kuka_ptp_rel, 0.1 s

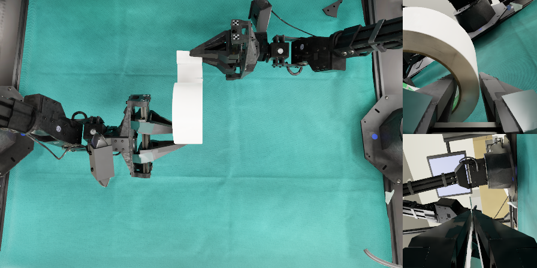R joints -31 21 41 -33 -65 113, 142 13 153, -1 100 -2, -14 -2 -99, 1. L joints -8 10 57 -9 -67 37, -31 33 164, 0 -100 -1, -83 0 -55, 17. Camera -156 11 814, 20 -2 -98, 2 -100 2

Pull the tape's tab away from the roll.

R: PTP_REL {A1 -0.17, A2 0.13, A3 -0.06, A4 -0.14, A5 -0.06, A6 0.08}
R: GRIP(0.0)
L: GRIP(0.0)
